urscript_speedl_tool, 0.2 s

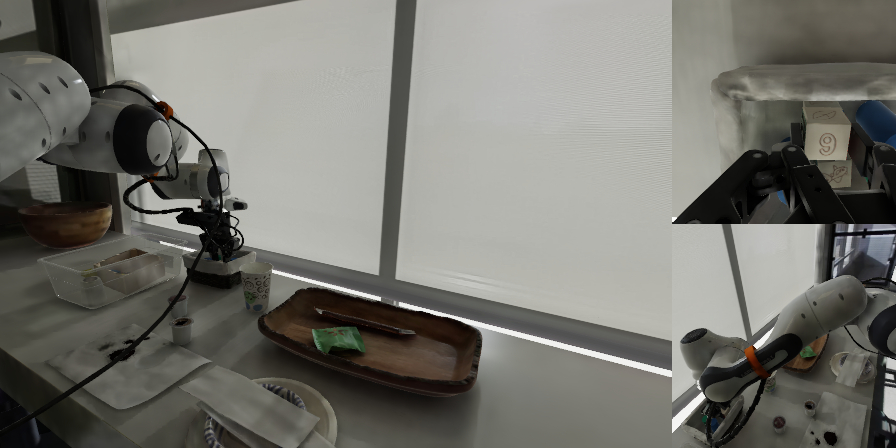R -345 379 1027, 2 100 5, -92 0 39, 38. Camera 445, 1 23 97, 100 -4 0

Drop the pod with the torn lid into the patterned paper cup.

speedl(in_tool([0.000, 0.003, 0.000, 0.00, 0.00, 0.00]), a=5)
rq_move(144)
